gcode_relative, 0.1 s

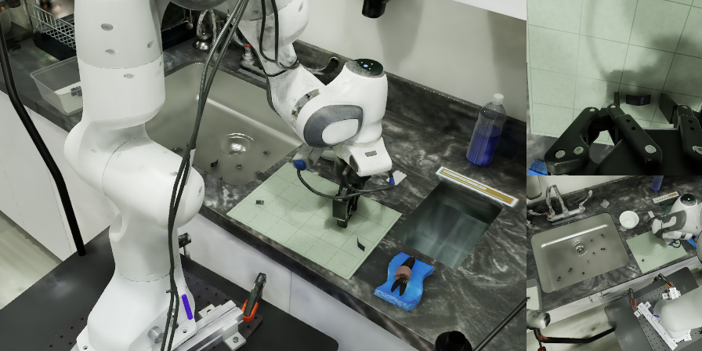R 380 -194 17, 0 0 -100, 99 14 0, 55. Camera -439 -544 830, 64 44 -63, 57 -82 1

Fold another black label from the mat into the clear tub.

G91 G1 X0.3 Y0.9 Z0.2 A0.1 B-0.3 C0.0 S50.4
